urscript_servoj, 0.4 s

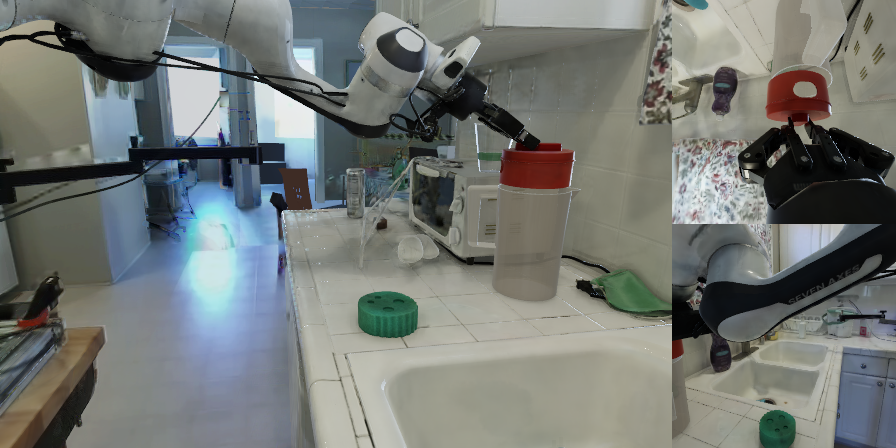R joints 57 66 -54 -65 0 153 63, 852 324 288, 78 -28 -56, 34 94 -1, 27. Camera 366 -397 352, 18 95 -26, 98 -19 -1
servoj([0.9989, 1.1559, -0.9496, -1.1307, -0.0079, 2.6665, 1.1064])
rq_move(176)

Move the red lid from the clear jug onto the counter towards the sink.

servoj([1.1626, 0.9910, -1.0288, -1.5678, -0.0477, 2.8904, 1.0896])
rq_move(255)
